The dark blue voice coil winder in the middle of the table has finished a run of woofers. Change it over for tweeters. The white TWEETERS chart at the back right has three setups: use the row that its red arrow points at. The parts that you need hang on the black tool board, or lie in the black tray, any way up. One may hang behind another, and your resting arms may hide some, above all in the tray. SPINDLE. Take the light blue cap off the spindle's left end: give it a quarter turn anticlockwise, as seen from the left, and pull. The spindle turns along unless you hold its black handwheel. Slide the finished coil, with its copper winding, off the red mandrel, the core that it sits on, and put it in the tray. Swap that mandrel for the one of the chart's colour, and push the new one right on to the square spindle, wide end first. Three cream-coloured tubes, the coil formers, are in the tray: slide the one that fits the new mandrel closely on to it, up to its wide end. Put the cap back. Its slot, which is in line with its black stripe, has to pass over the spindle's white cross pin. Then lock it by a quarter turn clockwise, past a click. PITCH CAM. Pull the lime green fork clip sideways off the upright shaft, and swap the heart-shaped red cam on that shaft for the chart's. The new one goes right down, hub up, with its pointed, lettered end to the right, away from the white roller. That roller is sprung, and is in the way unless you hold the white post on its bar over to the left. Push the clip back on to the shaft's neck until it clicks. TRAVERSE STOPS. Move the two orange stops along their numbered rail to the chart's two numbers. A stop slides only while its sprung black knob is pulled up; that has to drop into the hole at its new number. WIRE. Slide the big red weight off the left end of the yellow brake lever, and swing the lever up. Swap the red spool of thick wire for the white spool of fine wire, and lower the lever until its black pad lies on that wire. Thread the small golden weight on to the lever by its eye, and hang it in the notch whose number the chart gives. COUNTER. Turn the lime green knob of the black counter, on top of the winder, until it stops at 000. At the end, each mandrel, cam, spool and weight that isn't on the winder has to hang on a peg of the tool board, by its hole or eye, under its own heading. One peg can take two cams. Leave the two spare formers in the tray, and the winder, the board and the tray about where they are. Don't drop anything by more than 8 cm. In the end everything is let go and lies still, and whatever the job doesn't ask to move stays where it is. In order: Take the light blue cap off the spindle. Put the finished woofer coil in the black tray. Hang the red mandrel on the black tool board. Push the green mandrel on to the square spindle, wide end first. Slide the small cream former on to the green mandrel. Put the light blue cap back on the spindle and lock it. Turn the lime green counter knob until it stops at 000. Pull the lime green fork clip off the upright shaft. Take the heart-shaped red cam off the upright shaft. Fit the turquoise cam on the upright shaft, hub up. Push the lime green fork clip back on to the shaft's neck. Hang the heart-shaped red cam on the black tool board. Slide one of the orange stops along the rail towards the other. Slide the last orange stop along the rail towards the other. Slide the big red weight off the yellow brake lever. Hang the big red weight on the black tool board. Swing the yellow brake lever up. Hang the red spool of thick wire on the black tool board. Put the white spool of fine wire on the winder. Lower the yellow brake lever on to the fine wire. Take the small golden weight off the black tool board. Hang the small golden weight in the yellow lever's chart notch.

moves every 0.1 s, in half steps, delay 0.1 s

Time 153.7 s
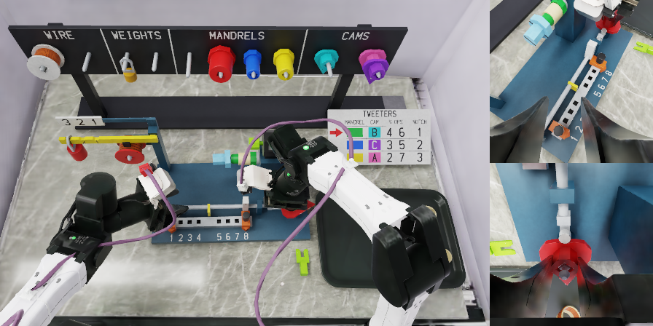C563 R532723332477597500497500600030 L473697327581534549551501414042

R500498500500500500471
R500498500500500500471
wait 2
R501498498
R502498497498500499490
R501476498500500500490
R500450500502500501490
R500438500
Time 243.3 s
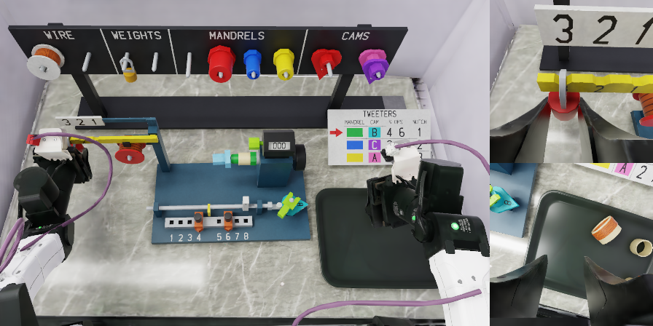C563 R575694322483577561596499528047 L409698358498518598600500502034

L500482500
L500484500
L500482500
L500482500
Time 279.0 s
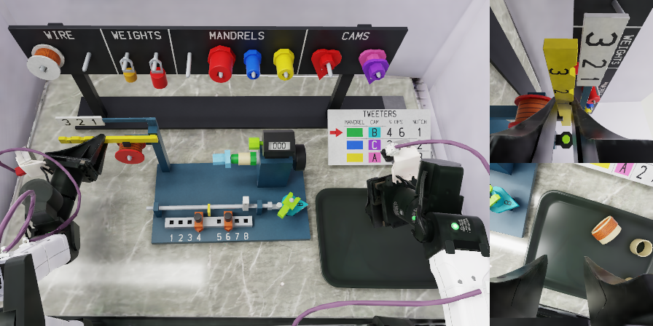C563 R575694322483577561596499528047 L425689359514499599502400499018

L500504500
L500506500497500501490
L499512497493500507490
L500518496487500516490
L502504494483500541490
L501490491480498568490
L507472490479498584490
L511466490480496590490
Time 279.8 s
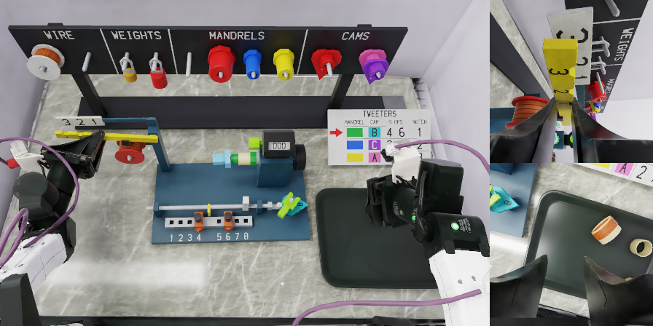C563 R575694322483577561596499528047 L425684359514502599519402500018

L516466489483494589490
L519466489483494589490
L522466488486492588490
L524466489486490591490
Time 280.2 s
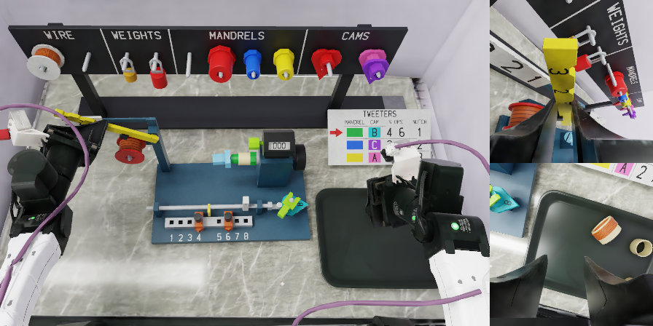C563 R575694322483577561596499528047 L430672359512509599558419501018

L529476492486490591490
L531482496486490591490
L535486497488490592490
L538486496488488592490
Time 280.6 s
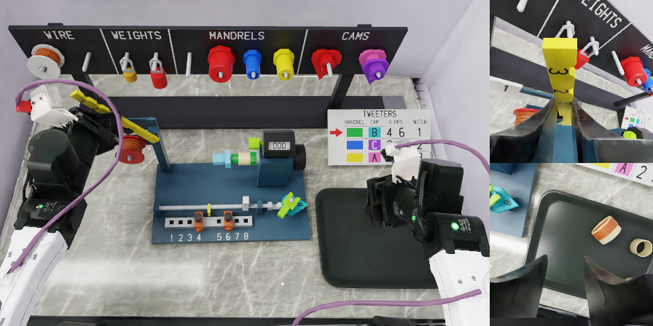C563 R575694322483577561596499528047 L439663359507515599586449501018

L540490497491488592490
L542492498492488593490
L546498499493490588490
L553502499494492587490
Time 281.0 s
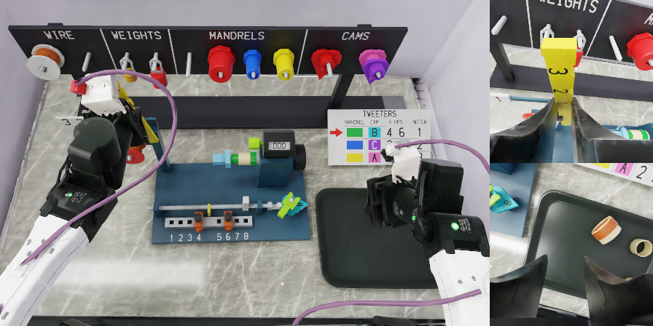C563 R575694322483577561596499528047 L451659360501517598599489501018

L543504499498494570490
L535502501500496552490
L522504500501498536490
L516504501500498529490
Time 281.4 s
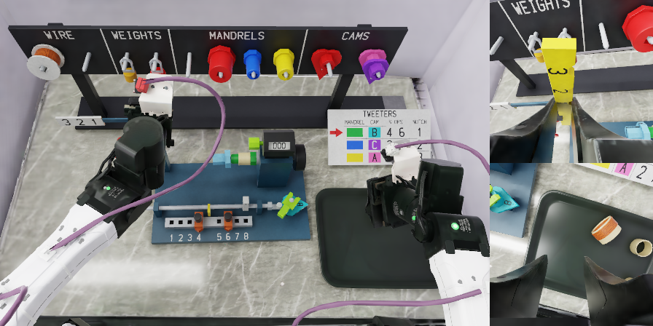C563 R575694322483577561596499528047 L460659360495518598598520501018

L512504500500498519490
L512502500500500512490
L507502500500500507490
hold
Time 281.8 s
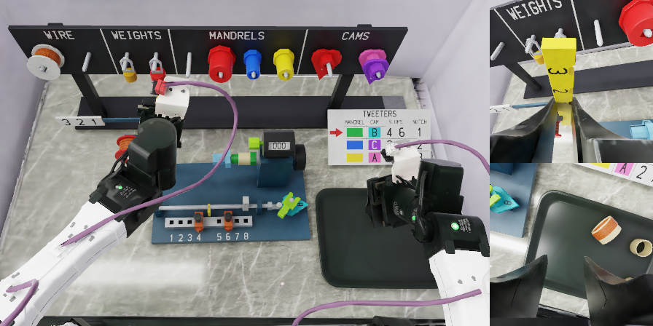C563 R575694322483577561596499528047 L463660360494517598596529501018

hold
hold
hold
L502500501502500501540
L500500500500500500540
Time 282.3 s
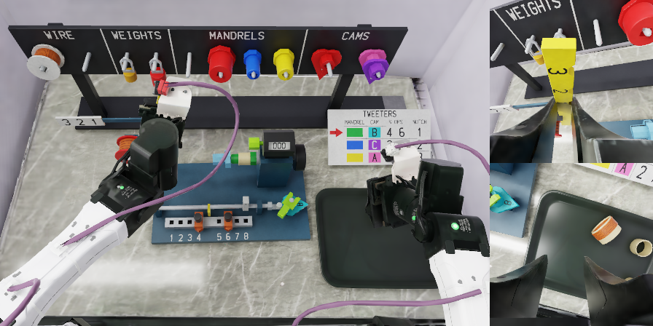C563 R575694322483577561596499528047 L463660360494517598595530501019

L500500500500500500540
L500500500501498498532
L500500500501498498528
L500500500501498498518
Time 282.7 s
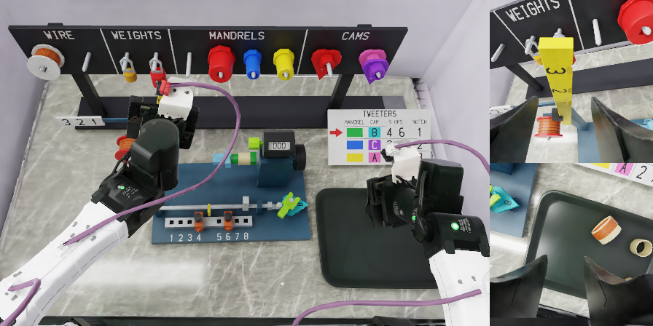C563 R575694322483577561596499528047 L463660360494517598595531500077

hold
hold
hold
hold
hold
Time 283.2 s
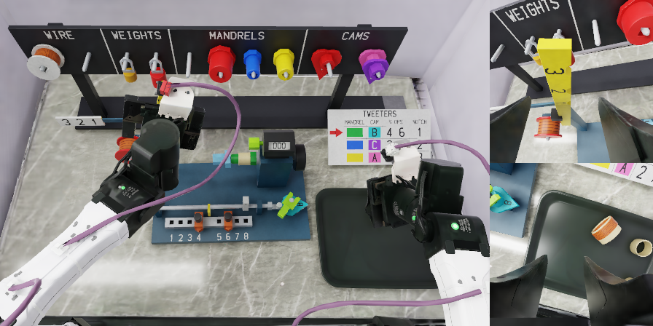C563 R575694322483577561596499528047 L464660360494517598595531501086

L497502501
L493506488497498501500
L489512476496498500500
L493510452495498497500
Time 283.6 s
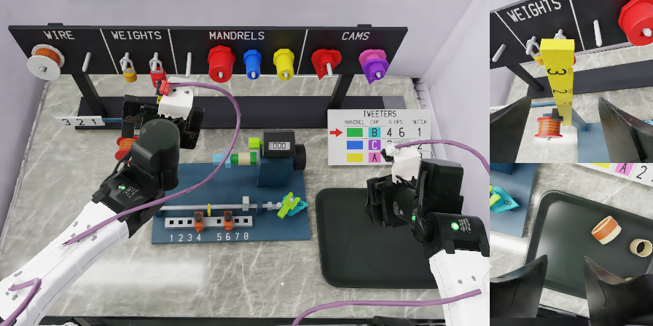C563 R575694322483577561596499528047 L463660360493517598595531502086

L497508431497500493500
L485520428501502484500
L469534437506504476500
L445574453506504468500
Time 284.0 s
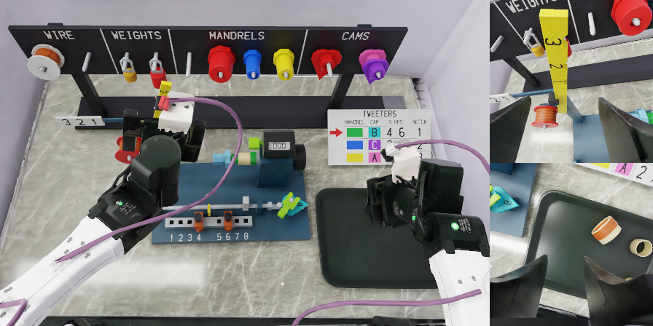C563 R575694322483577561596499528047 L464661352495517599596527500086

L440598464508506465500
L435610468507508464500
L441606469509510463500
L444600469509510463500
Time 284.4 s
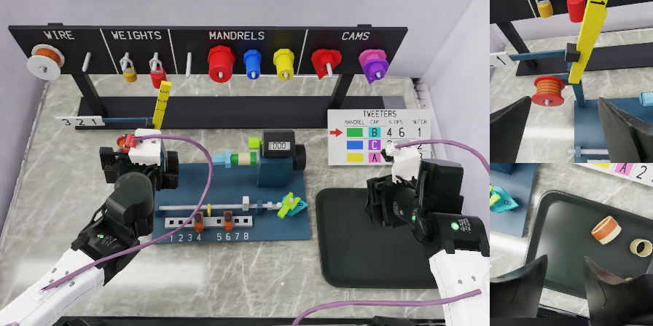C563 R575694322483577561596499528047 L452680345495518598599516502086

L444600469509510463500
L455582473507508471500
L469564478505508477500
L495518511507510485500
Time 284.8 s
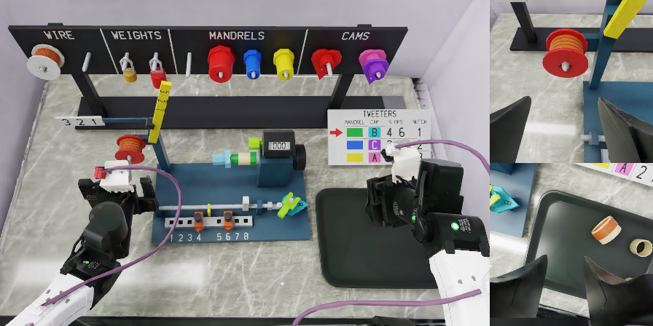C563 R575694322483577561596499528047 L440698340495520598600504504086

L508490539507508493500
L511486538504506498500
L513484528503506499500
L508478513506506499500
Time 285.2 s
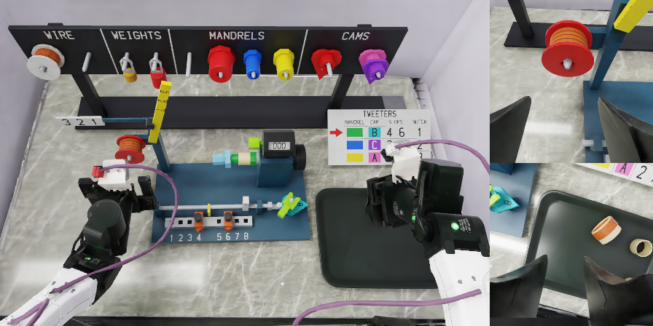C563 R575694322483577561596499528047 L439702343497520598600502503086

L506482506506504499500
L506484506506504499500
L506484506506504499500
L504484505504504500500
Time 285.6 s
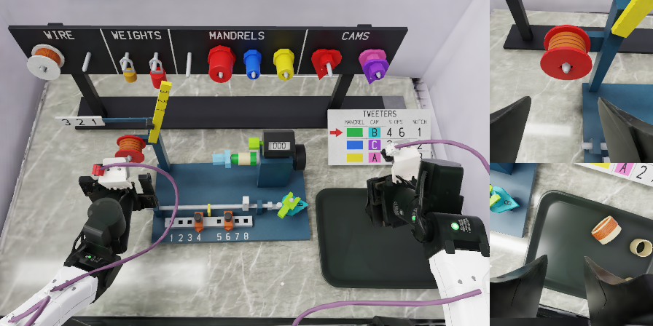C563 R575694322483577561596499528047 L440701343497519598600501503086

L502488504
L501494503
hold
hold
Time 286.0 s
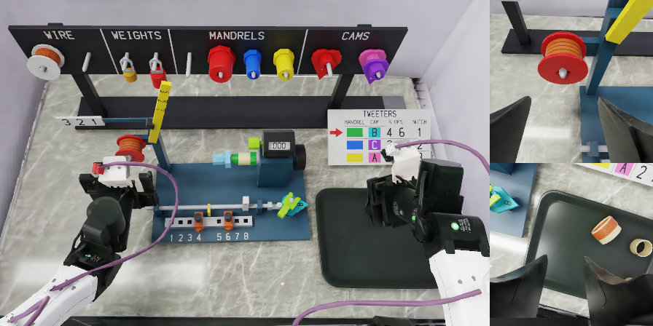C563 R575694322483577561596499528047 L441699344499518598600501501086

hold
L499496516503500499500
L500492533504502498500
L500494548
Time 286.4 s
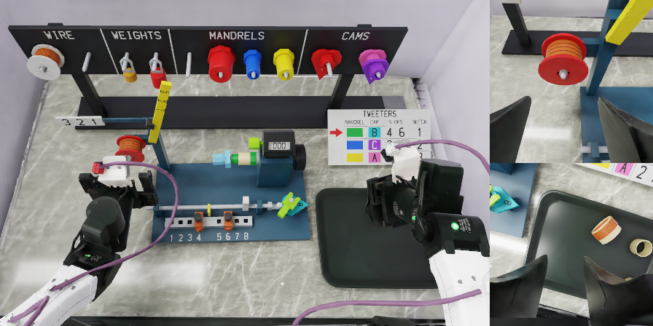C563 R575694322483577561596499528047 L440699345499517599600501501086

L500500552
L502506544
L502506537499502502500
L503506525
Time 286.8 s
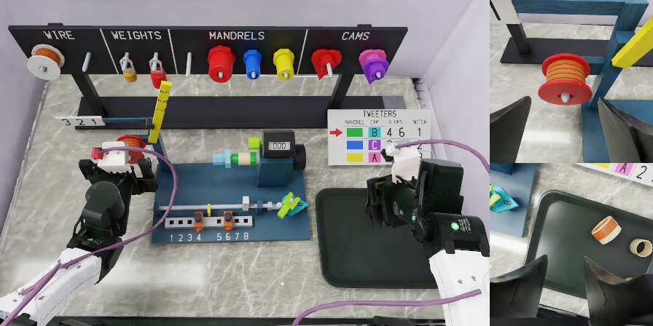C563 R575694322483577561596499528047 L439698353499516599600501501086

L502506518
L501508510
L501510506
L501508503
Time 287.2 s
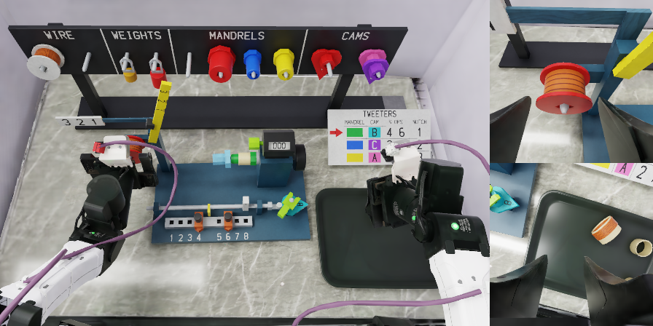C563 R575694322483577561596499528047 L440698355499516599600501501086

L502508501
L502508501
L502508501
L502508501
L502506501
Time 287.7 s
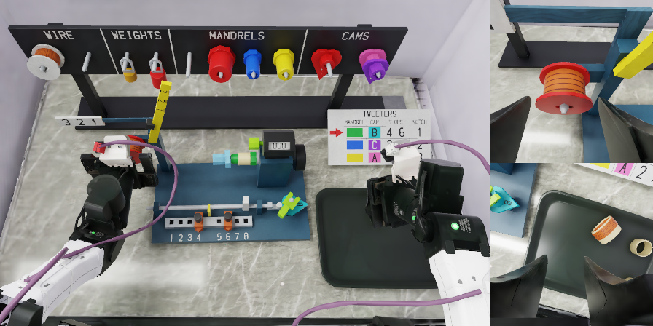C563 R575694322483577561596499528047 L440698355499516599600501501086

hold
hold
hold
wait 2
L501500498500498500460
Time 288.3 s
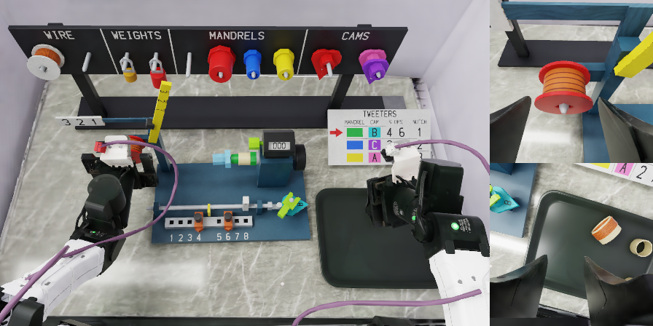C563 R575694322483577561596499528047 L440699356499517599600501501086

L500500500498498499460
L498500499498498499460
L498500499498498499460
L500500500500500500460
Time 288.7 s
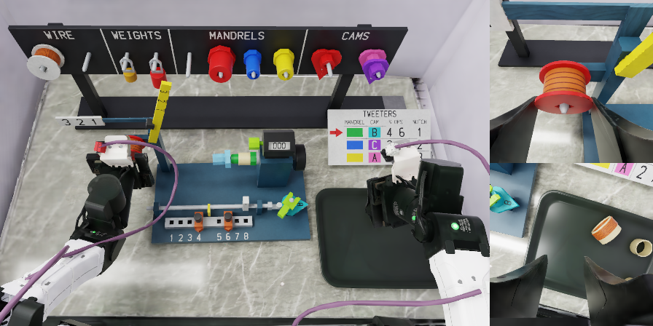C563 R575694322483577561596499528047 L440699356499517599600502501066

L500500500500500500460
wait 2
L498500499
L498502499
L500504478498498499490
L501506458
L499508442
L496512428498496496490
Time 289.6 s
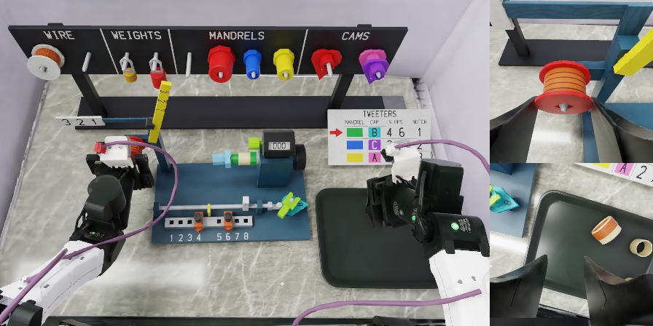C563 R575694322483577561596499528047 L440699354499517599600502501066

L495516430497494498490
L494518432497494498490
L493522434496496500490
L493524434496496500490
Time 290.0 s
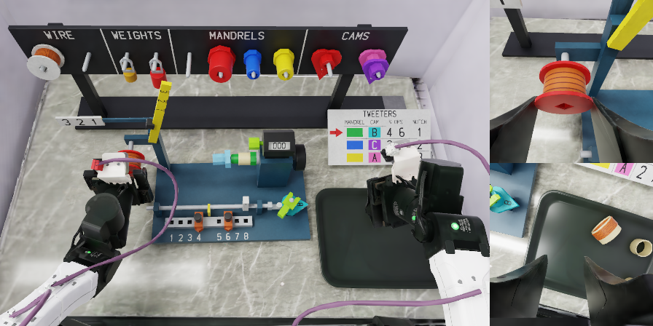C563 R575694322483577561596499528047 L440699345499517599600501501066

L493530434489498502490
L494538432483500504490
L482486458481502504490
L470432480481504504490
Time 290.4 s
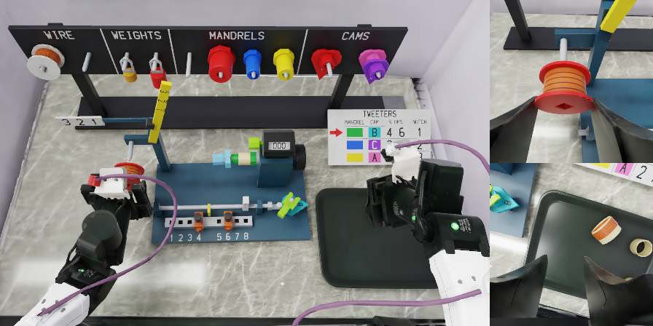C563 R575694322483577561596499528047 L441698337500518598600501500066

L462388507481502504490
L463360521486504503490
L469380523483506504490
L471406522480508506490
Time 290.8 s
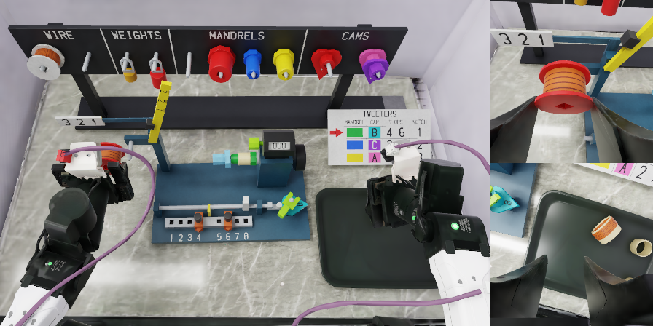C563 R575694322483577561596499528047 L434674339498518598600500502066

L469430537478508505490
L467436548483508504490
L462460570488508504490
L461480587491508503490
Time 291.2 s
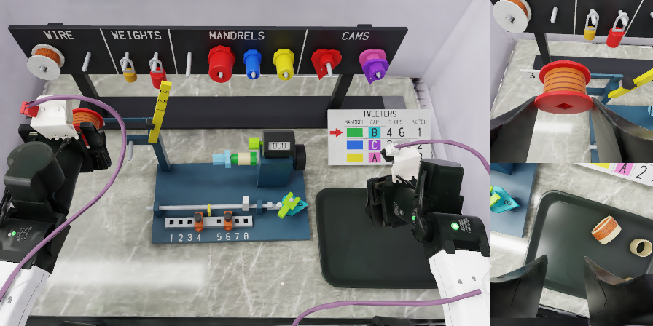C563 R575694322483577561596499528047 L427657347497523597600500503066

L458514609491506503490
L457534622492506502490
L464534603496504502490
L470518583501504503490
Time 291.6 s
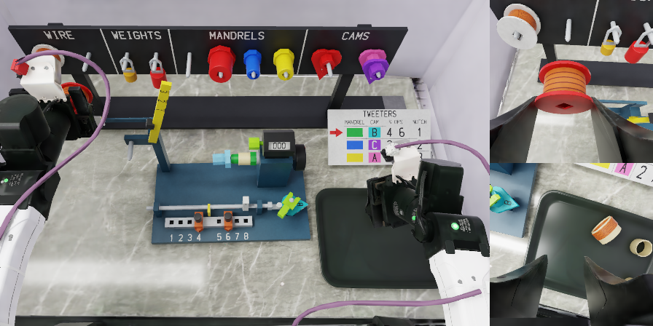C563 R575694322483577561596499528047 L419661363496532595600501504066

L504484567512508503490
L530454567519512503490
L527462551518510502490
L514484533509508501490
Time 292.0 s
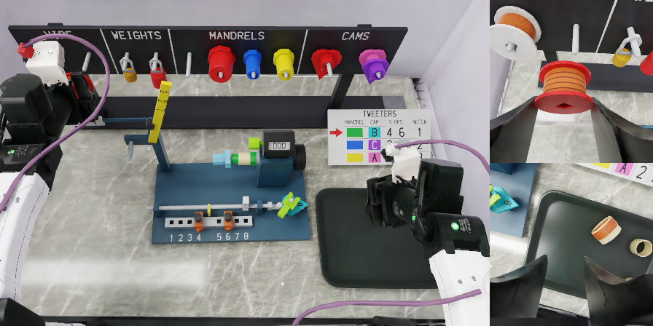C563 R575694322483577561596499528047 L417665373496534594600501504066

L505494515504504500490
L502492508504504500490
L505486508506504502490
L506486506506504502490
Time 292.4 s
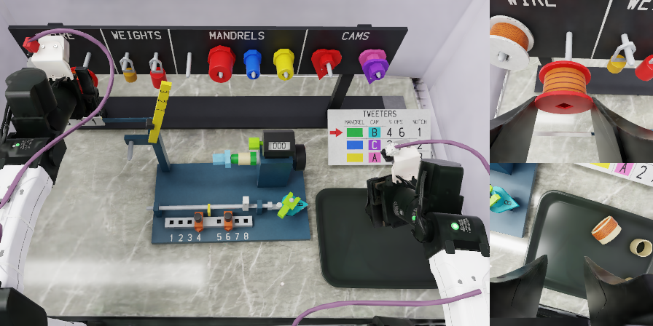C563 R575694322483577561596499528047 L419665376498534594600500502066

L506486506506504502490
L504486505506504502490
L501486506506502502490
L501486506506502502490
L501488506506502502490
L500490504
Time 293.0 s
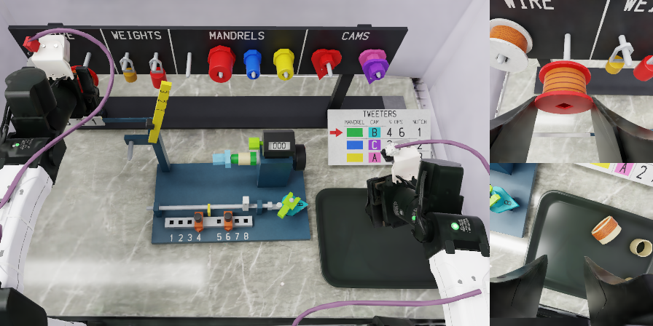C563 R575694322483577561596499528047 L419664376499533594600501501066

L501494503
hold
hold
hold
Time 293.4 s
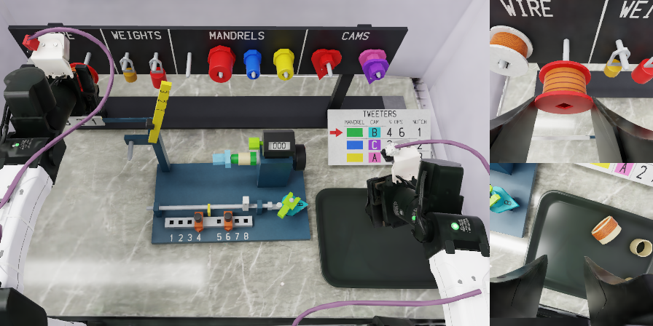C563 R575694322483577561596499528047 L419663377500531595600501500066

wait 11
L498504506
L500504514
L501504517
L501504520
L499502513
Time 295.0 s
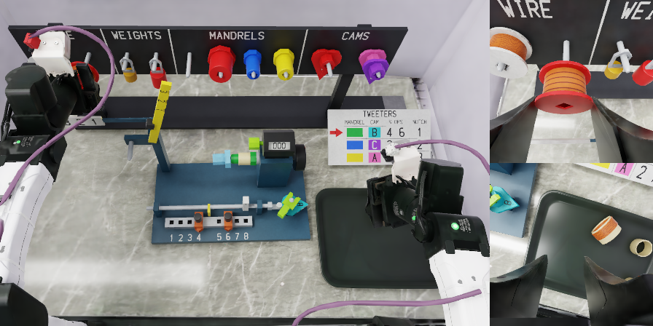C563 R575694322483577561596499528047 L419664378500532595600501500066

L498498511
L498494506
L500494504
L500494504
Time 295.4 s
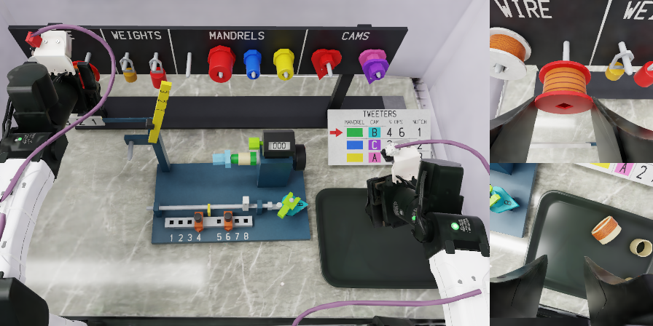C563 R575694322483577561596499528047 L419664379500532595600501500066

L500496504
L500496504
L498498503
hold
hold
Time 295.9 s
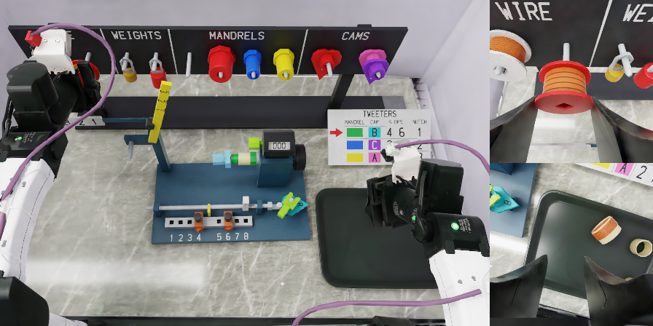C563 R575694322483577561596499528047 L419664380500531595600501500066

L500498504
L500498507
L499500509
L499502509
L501504510
L500502512
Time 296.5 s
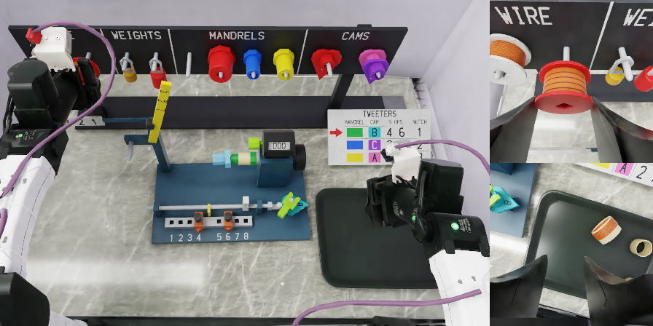C563 R575694322483577561596499528047 L419664381500531595600501500066

L500502514
L501502517
L500502514
L500502514
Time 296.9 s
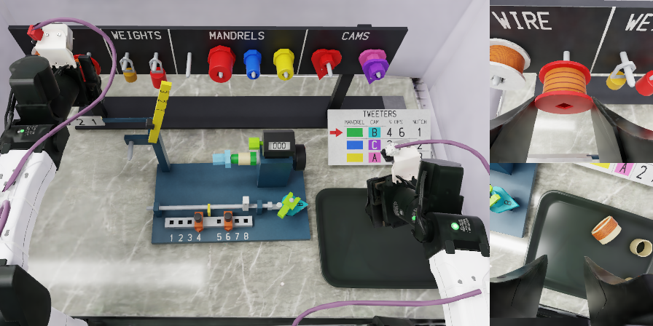C563 R575694322483577561596499528047 L419664384500531595600501500066

L501502513
L501500513
L501502513
L500504514
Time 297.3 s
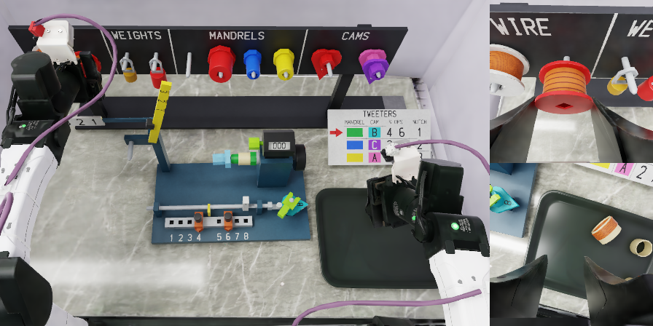C563 R575694322483577561596499528047 L419665386500531595600501500066

L501504513
L501502513
L502502516
L501502513
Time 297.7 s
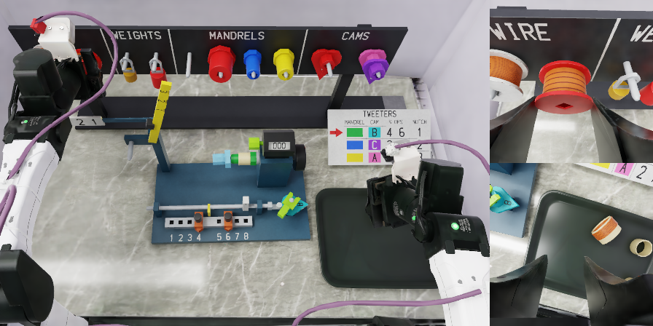C563 R575694322483577561596499528047 L419665388500531595600501500066

L501504513
L501504513
L501500513
L502502508
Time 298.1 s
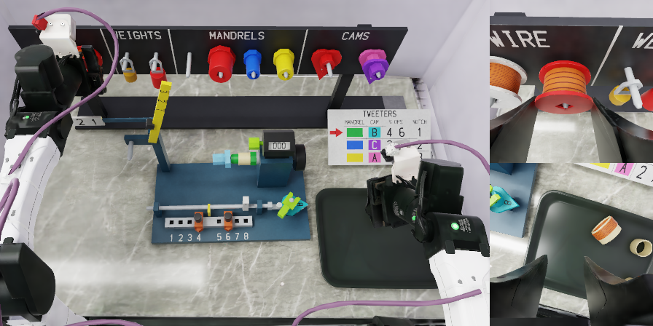C563 R575694322483577561596499528047 L419665391500531595600501500066

hold
hold
hold
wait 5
L501500498498500499521
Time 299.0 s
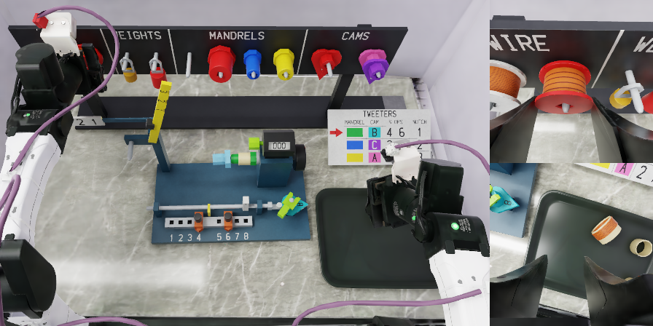C563 R575694322483577561596499528047 L419665391500531595600501500066

L501500498498500499521
L501500498498500499520
L502508497
L500514496
